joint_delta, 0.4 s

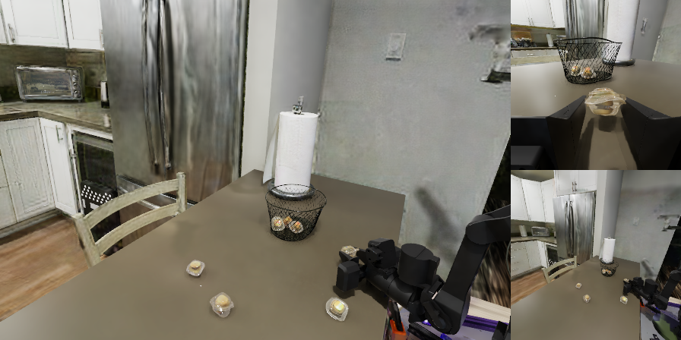R joints -18 99 12 83 17 1, 332 -160 42, 82 -57 -8, -57 -82 0, 38. Camera 249 542 496, 43 -83 -35, -88 -48 6

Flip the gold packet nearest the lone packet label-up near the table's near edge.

R500530497532501501499
